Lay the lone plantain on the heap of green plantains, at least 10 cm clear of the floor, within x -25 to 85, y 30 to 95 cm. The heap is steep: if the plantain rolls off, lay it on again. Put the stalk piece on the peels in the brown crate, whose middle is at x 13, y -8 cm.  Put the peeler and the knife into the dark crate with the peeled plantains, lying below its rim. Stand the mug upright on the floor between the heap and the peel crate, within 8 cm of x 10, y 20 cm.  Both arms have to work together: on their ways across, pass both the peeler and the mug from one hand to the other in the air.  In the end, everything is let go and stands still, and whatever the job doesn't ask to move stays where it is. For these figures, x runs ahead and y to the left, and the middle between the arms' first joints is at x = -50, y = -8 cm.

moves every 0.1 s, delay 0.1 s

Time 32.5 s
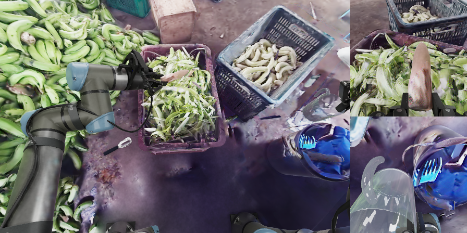C572 R643623293487590458596500471006 L498646334572560535544498410032

L500506500
L500506500
L500503500500500500515
L500502500500500500515
L500501499500500500515
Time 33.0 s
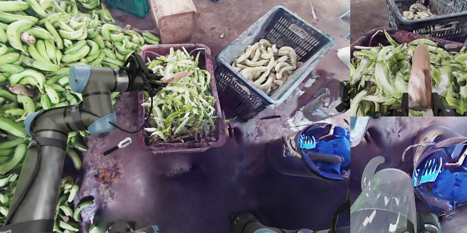C572 R643623293487590458596500471006 L498648334572560535544498410035

L500501499500500500510
L498497499
L495494498
L490488495
L487484493
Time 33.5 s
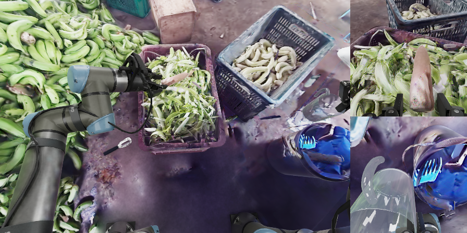C572 R643623293487590458596500471006 L496647333572560534544498410047

L485476485500497500500
L484472478499496501500
L485469467499493502500
L487469461498492503500
L491468454498490503494
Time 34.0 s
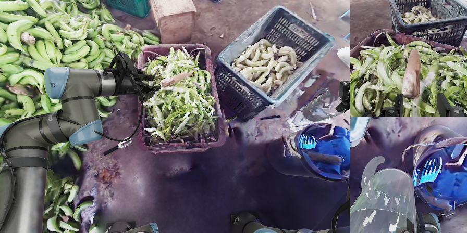C572 R643623293487590458596500471006 L490636324569561538550498413047

L492467451498489503494
L493468448498488503491
L492467448498488504500
L493468448497488504494
L492468449497488504500
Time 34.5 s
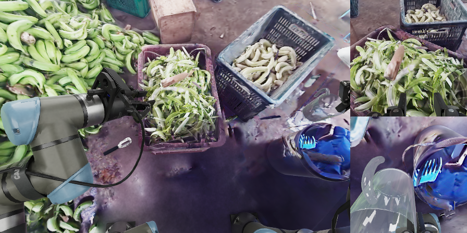C572 R643623293487590458596500471006 L487621301558566547564498423038

L493469449497488503494
L493468450498488503500
L494471457499490503495
L494476463499491503500
L496484475499494502500
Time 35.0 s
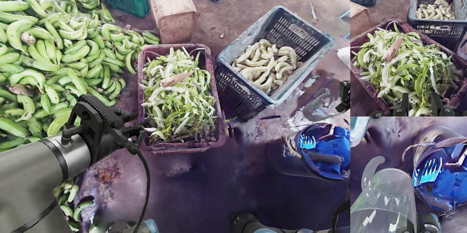C572 R643623293487590458596500471006 L484607279546571554577499436031

L497488482499496501500
L498494493
L499497497
hold
hold
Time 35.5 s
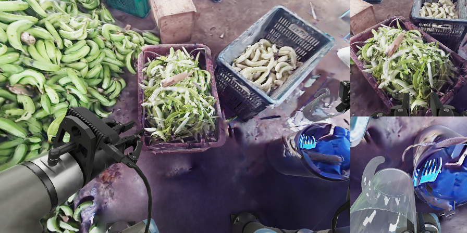C572 R643623293487590458596500471006 L483603273542572555580500440030

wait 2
R493501503
R474502511500501500494
R445504521501501499494
R416505528502501498494
R391506527503500498494
R370504519503500499494
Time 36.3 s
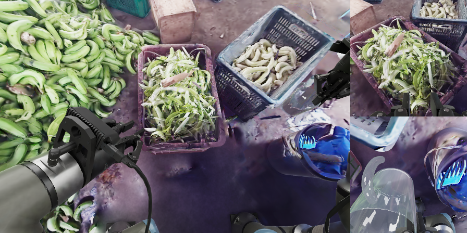C572 R616625302489591460595499470006 L483603273542572555580500440030

R355504507503500500494
R347504491
R347503474501501501494
R354502459499500502494
R367500447498500502494
